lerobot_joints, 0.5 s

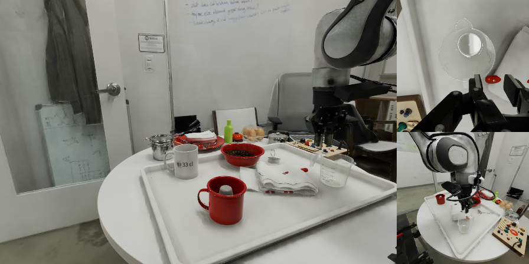R joints -11 8 -1 -144 -11 153 9, 461 -108 136, 0 -9 -100, 20 98 -9, 30. Camera 134 490 327, 85 -46 -26, -48 -88 -2
{"j1.pos": -11.2, "j2.pos": 8.2, "j3.pos": -1.1, "j4.pos": -143.8, "j5.pos": -10.6, "j6.pos": 153.0, "j7.pos": 9.1, "grip.pos": 36}

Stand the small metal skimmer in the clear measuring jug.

{"j1.pos": -12.8, "j2.pos": 18.2, "j3.pos": -0.5, "j4.pos": -127.2, "j5.pos": -3.9, "j6.pos": 143.7, "j7.pos": 10.3, "grip.pos": 40}
